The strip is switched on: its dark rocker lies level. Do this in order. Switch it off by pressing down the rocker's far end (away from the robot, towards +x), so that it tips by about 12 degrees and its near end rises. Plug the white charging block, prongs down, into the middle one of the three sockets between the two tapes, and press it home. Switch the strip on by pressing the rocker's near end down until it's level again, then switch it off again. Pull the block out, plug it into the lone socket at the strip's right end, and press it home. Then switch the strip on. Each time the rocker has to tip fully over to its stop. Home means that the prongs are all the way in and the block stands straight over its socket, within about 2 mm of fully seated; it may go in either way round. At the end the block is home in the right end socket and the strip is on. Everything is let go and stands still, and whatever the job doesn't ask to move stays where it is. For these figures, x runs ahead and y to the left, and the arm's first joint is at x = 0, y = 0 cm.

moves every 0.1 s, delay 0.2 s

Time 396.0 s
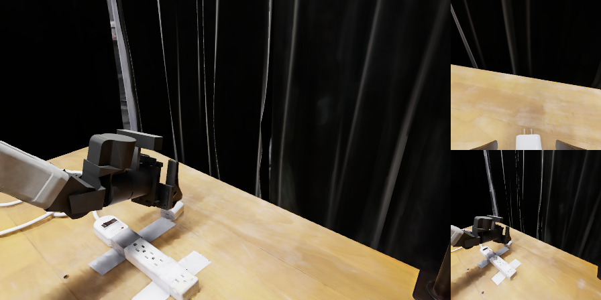C526 R469593392540533585591498458074

R500495501
R500495501
R501495501
R500495501
R500495501
R500496501
R500496501
R501496501
R500496501
R500496501
R501498502
R502500502500499500500
R503506504
R505512505500498501500
R505518506
R504528504498498502500
R503536501497499503500
R502537499496499503500
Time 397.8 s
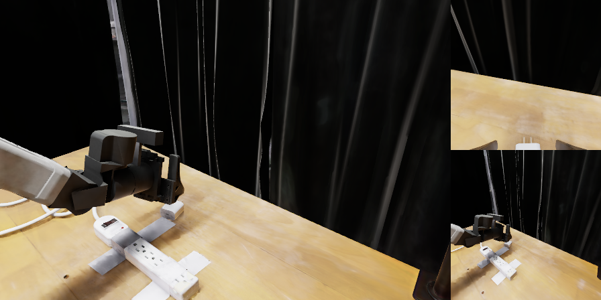C526 R470591394540530586591498458074

R502530499497499502500
R503522500
R504517501
R504517501
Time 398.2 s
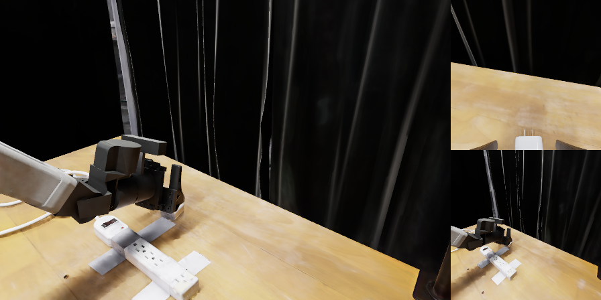C526 R469597394539533586591499459074

R503520500
R503524500
R503524499
R503522499
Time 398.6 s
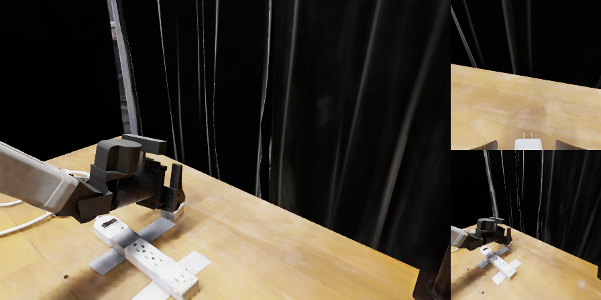C526 R470597395540532586591498459074

R502519499
R503517499
R503517499
R502516498
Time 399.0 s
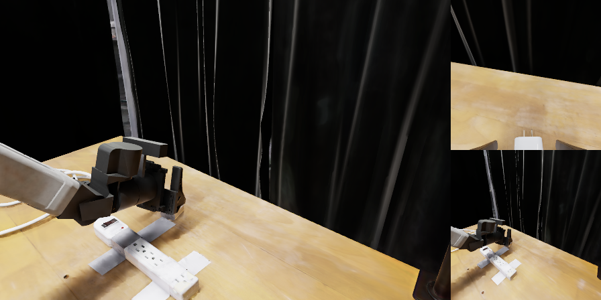C526 R470598395539533586591499459074

R501512498
R501505499
hold
R500497501
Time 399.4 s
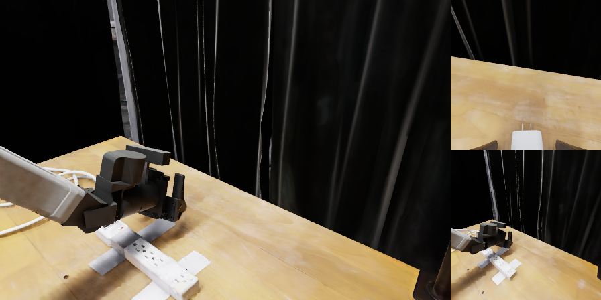C526 R470603394539535586591499459074

R500497501
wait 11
R500500500
R500501500
R500503500501500501500
R500506499
R500510499
